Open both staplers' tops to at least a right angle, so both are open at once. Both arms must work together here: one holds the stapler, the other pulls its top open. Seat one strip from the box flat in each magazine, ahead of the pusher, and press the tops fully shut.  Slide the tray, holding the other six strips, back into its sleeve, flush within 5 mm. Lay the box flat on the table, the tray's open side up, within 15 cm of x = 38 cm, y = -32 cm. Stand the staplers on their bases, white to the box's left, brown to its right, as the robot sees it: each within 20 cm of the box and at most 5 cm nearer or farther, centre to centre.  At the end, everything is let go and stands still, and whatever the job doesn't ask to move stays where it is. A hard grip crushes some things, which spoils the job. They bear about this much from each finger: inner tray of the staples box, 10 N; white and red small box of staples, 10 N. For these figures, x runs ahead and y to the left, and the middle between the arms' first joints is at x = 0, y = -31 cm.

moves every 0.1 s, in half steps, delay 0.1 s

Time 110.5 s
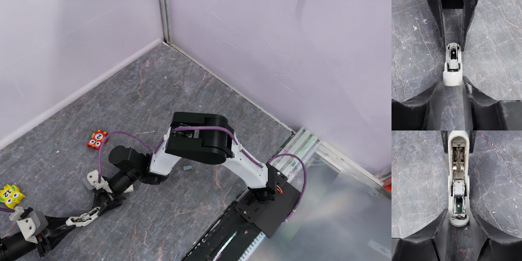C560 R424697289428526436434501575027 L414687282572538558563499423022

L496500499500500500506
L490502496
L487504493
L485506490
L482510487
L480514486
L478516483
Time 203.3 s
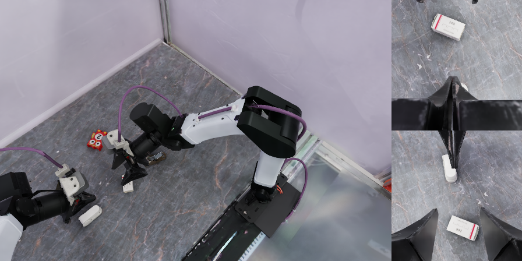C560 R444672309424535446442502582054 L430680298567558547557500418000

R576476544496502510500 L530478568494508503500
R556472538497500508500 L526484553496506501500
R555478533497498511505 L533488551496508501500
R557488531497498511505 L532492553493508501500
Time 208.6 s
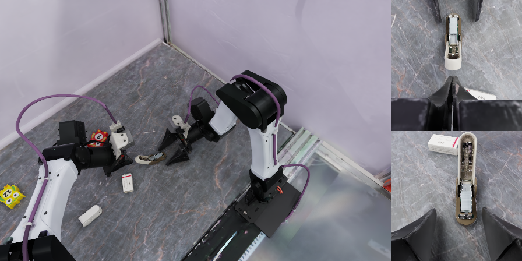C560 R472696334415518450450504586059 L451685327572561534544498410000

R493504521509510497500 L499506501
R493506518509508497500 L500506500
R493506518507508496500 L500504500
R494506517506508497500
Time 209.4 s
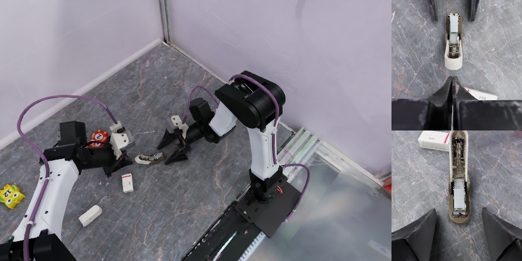C560 R471698336413520455454502589059 L451686327571561534544498410000

hold
hold
hold
hold
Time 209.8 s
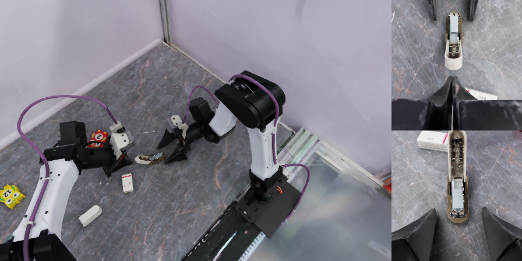C560 R471697337413520455454502589059 L451686327571561534544498410000

hold
R500500500500498500460
R500498500500498500460
R501498499500498500464
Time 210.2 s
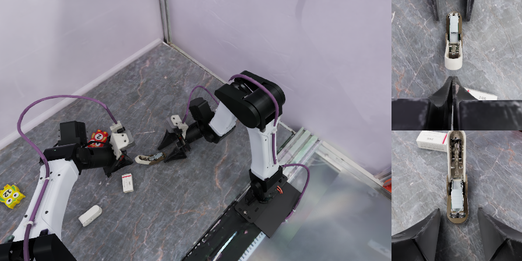C560 R470697337413520455454501589038 L451686327571561534544498410000

R504500496500498500485
R503500494500498500485
R501500496500498500485
R503500497 L515496507
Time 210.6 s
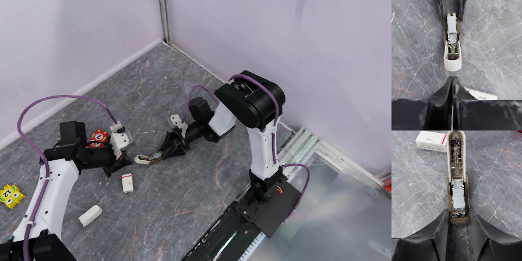C560 R470697337413520455454501589027 L451686327571561534544498410000

R503500497 L528492515
R503500497 L541490522
R503500497 L543488528
R503500497 L545490529
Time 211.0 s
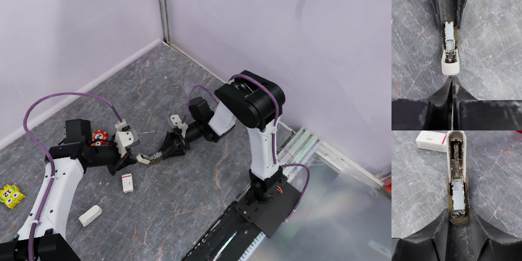C560 R470697337413520454454501589027 L456685329572562533543497410000

R501500496 L541490530
R501500496 L538494533
R501500496 L538496533
R503500497 L535504533
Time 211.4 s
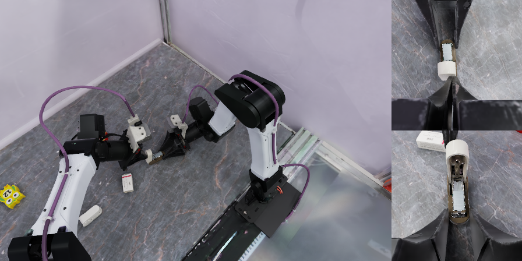C560 R470697337413520454453501589027 L463685332572562532543497410000

R503500497 L532510530
L526516530
L522522529
L515526527504496501500
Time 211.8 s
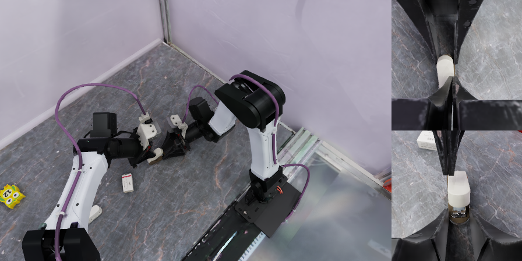C560 R470697337413520454453501588027 L469687334572562531543495410000

L511528526506496500500
L508530523507498502500
L505534520506498503500
L500524511
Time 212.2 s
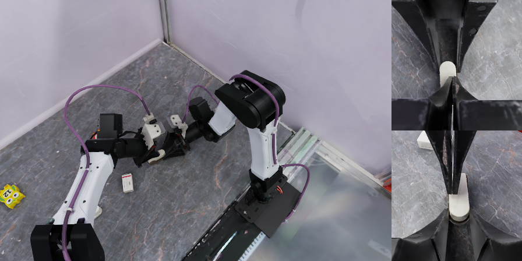C560 R470697337414520454453501588027 L471691336572562532544496410000

L497516508
L497518503
L497518503
L497518503
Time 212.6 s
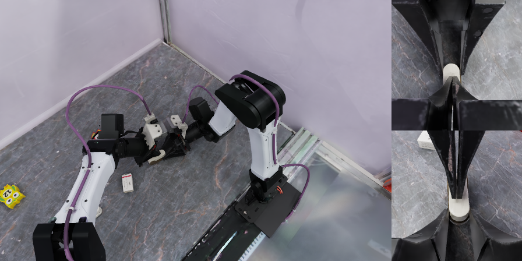C560 R471697337414520454453502588027 L472691337572561533544497410000

L497518500
L496502499
L493492496
L490482496
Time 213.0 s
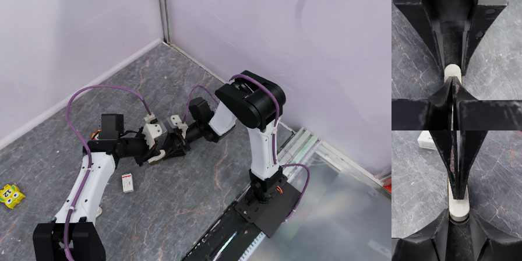C560 R471697337414520454453502589027 L472692338572561534544497410000

L490482496
L492474494
L493470493
L492464491
L493458493
L492452494
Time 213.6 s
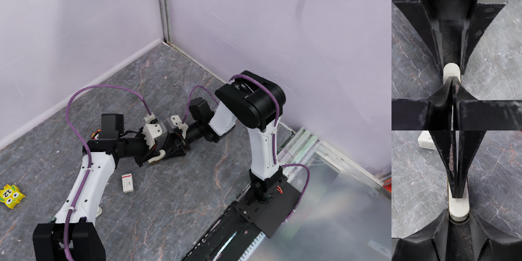C560 R471697337414520454453502588027 L472692337572562533544496410000

L490448496
L492448500506502500500
L491448503508502500500
L493450504508502500500
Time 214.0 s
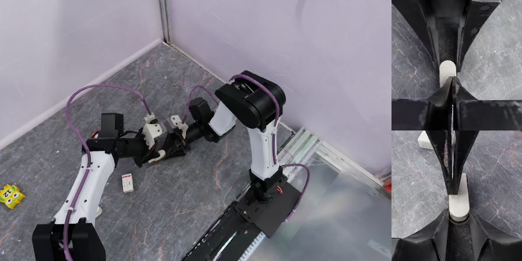C560 R471697337414520454453502588027 L471691336571563531544494411000

L491450506508502500500
L493450507511502500500
L493452507511502500500
L493456507508500500500
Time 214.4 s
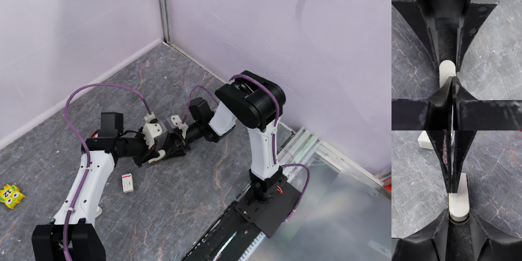C560 R471697337414520454453502588027 L471690336571563531544494410000

L493458504508500500500
L494460506507500499500
L494470503507500499500
L497488503
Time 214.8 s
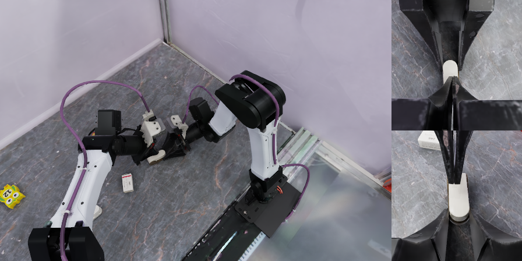C560 R471697337414520454453502588027 L471686336571562533544497410000

L501504499
L504514499
L506514497
L506514497
L506514497
L506514497
L504514499
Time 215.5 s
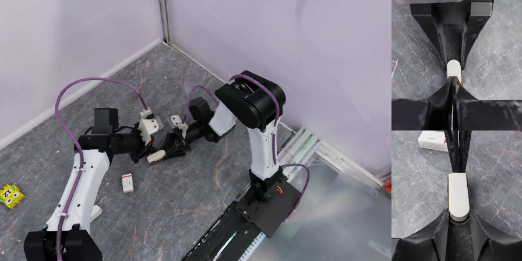C560 R471697337414520454453502589027 L470683337571562534544499410000

L503514497
L503510497
L501512499
L501510499
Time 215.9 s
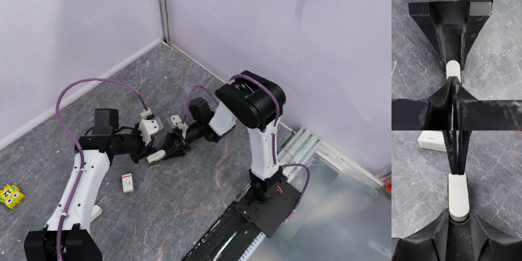C560 R471697337414520454453502589027 L470684337572561534544499410000

L501508499
L501506499
R499500501501500501529 L501506499
R499500501501500501528 L501506499
R499500501501500501525 L501506499
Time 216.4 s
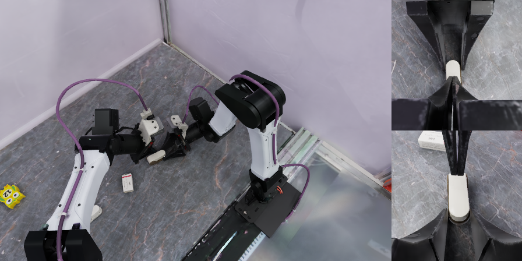C560 R471697337414520454453502588041 L470684337572561534544499410000

L501506499
L501506499
L501504499
hold
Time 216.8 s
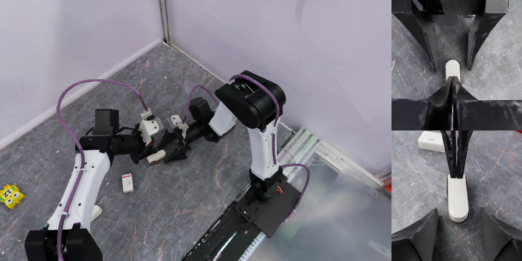C560 R470697337413520454453501588054 L470685337572561533544498410000

R507486502502500493500 L485490476499488501514
R513470504503500489500 L470480454497476500509
R517460506506500486500 L458466443497468503507
R520452509509502486500 L443418458511460506504
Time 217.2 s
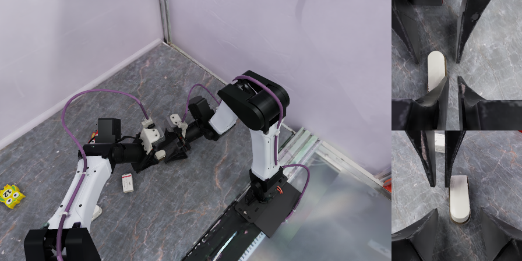C560 R471694337414521453452501588054 L470692328571564530546489412009

R528462506507504479500 L431394475521456507506
R532476505503506475500 L431406475520456509506
R540472503502516470500 L431424469514454509508
R545470501501524469500 L430438462508452509508
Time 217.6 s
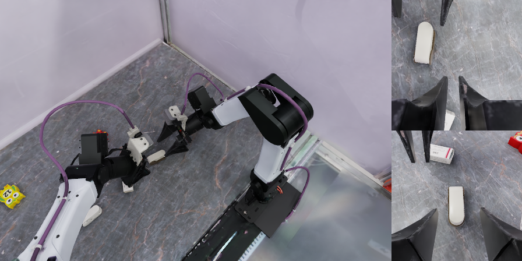C560 R472685338415526454452499588054 L464683319565564542560491421015

R547472499501528469500 L434446461507456507506
R547476499498534469500 L430440459508454509508
R551488498491540464500 L429436458508452509508
R550498497488540464500 L433442456508454509506
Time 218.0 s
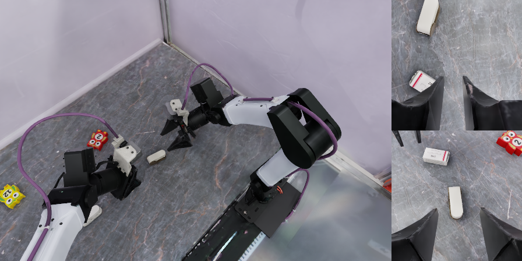C560 R476676339413534464461497592054 L457679309555565551574490433026

R551494498488542464500 L431444452508452509508
R550494499491542464500 L429446449506452509507
R548500498489540466500 L431454452506454509506
R548496498491540467500 L429452449506452509508
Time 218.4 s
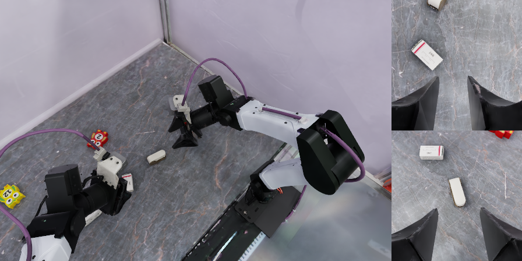C560 R481670339412542478477501597054 L451674300544566561585492448036

R547492499491542467500 L429458441503452509508
R542488504492540469500 L433462442501454507506
R542480506496542470500 L432462438500452508508
R545480509498542469500 L432466432498452507507
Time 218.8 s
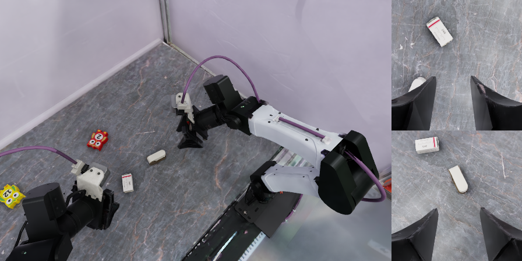C560 R487667338414551491492506600054 L443669291531566568593493464044

R545486506496540470500 L435472432496454507505
R547484508496542470500 L433472428496452507500
R549484508498544469500 L430472425494450506500
R548486509498542472500 L438480427494454506500
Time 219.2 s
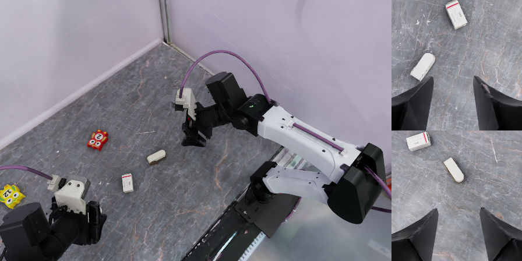C560 R491662338419559503508506599054 L436665282518567572598494481050

R554480509500542472500 L433478423494452506500
R561478511500544472500 L436480420494452506500
R559478509500542472500 L438482421494456506500
R547488511500532477500 L438482418494456506500
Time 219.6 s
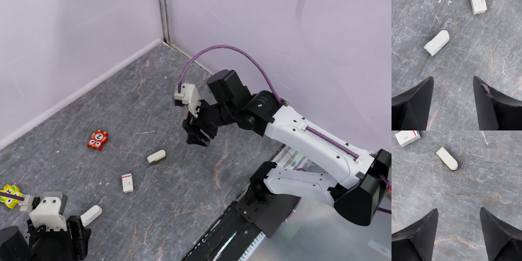C560 R496658337427567514524505597054 L429661271503568573600494501050

R535500510502524482500 L438482418494458506500
R527510510500516486500 L440486418491460506500
R520506509503512489500 L450490431493468504500
R515502510504510493500 L460492441493472504500
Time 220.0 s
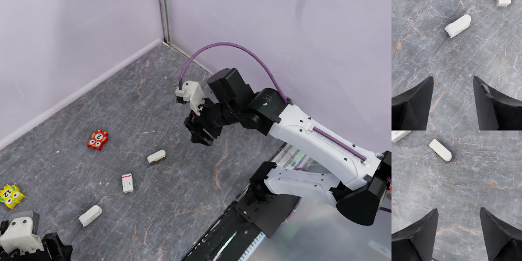C560 R499657337432571519532505595054 L421659261490569572598495518050

R514500512504508493500 L464490449494478506500
R510498510504506496500 L467488454496480507500
R507496507 L468484458498482507500
R503496506 L472484466498486507500
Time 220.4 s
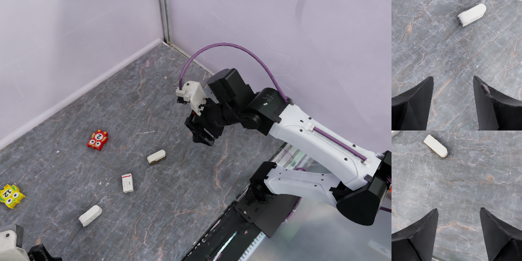C560 R501657338435573522535503594054 L418659254485571569596494528050

R501498501 L475484471500488508500
L479482476500490508500
L479480478501492510500
L478480477501492510500
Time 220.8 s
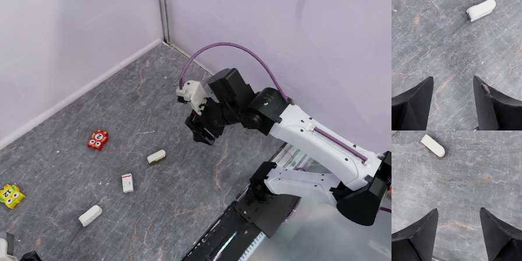C560 R501657339435573523536502593054 L416659251481572567594494533050

L479480481501492510500
L483480486503494509500
L487480490503496509500
L487480493503496509500
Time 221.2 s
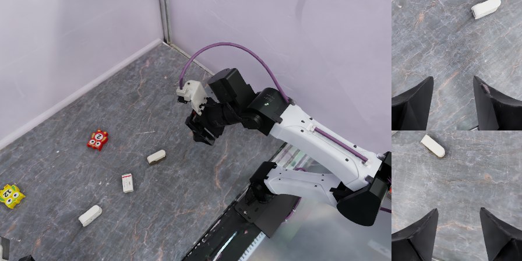C560 R501657339435573523536502593054 L414659249480572566594495535050

L487482493503498509500
L487480496503498509500
L487482496503498509500
L492484500501498507500
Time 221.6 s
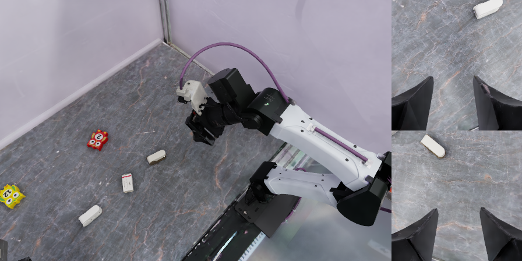C560 R501657339435573523536502593054 L414658248479572566594496535050

L493488498
L493494498
L496498499
hold
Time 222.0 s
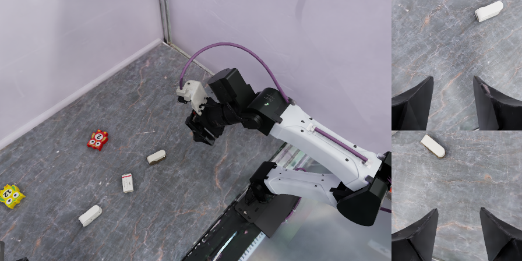C560 R501657339435573523536502593054 L413656248477571567594498535050

hold
hold
hold
hold
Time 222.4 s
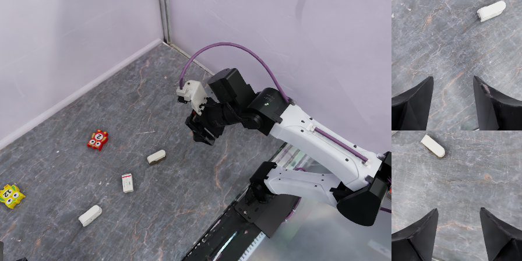C560 R501657339435573523536502593054 L413656248476571566593498536050

hold
hold
hold
hold
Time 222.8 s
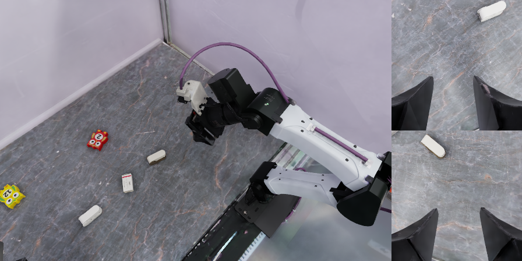C560 R501657339435573523536502593054 L412656248475571566593499536050

hold
hold
hold
hold
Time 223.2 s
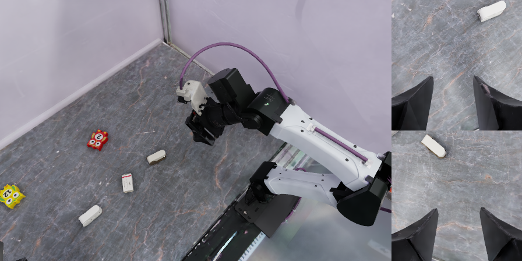C560 R501657339435573523536502593054 L412656248475571566593499536050

hold
hold
hold
hold
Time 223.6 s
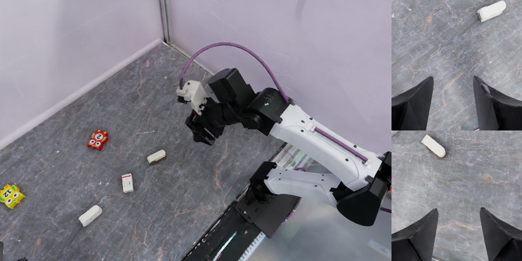C560 R501657339435573523536502593054 L412656248475571566593499536050

done
